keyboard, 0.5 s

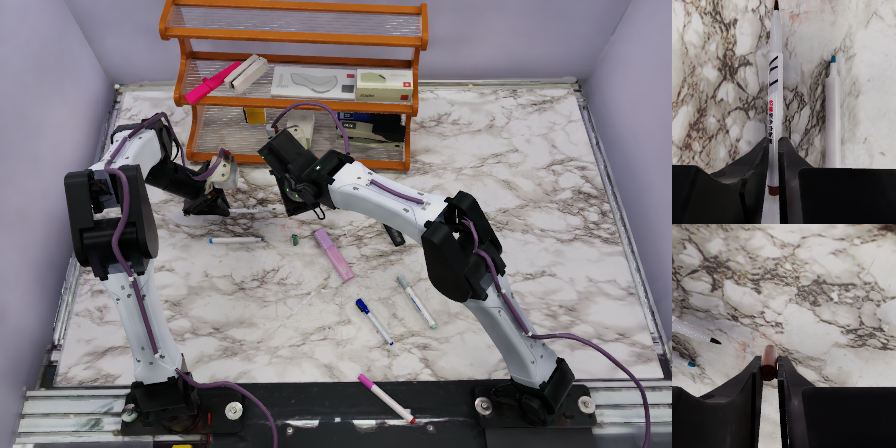R -79 896 550, -27 81 52, 92 5 39, 13. L -221 910 545, 75 66 1, 1 1 -100, 9. Camera 962, 0 87 49, 100 0 0

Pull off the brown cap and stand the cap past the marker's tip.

R> f12 w1 x13 L> a1 f12 w1 x9
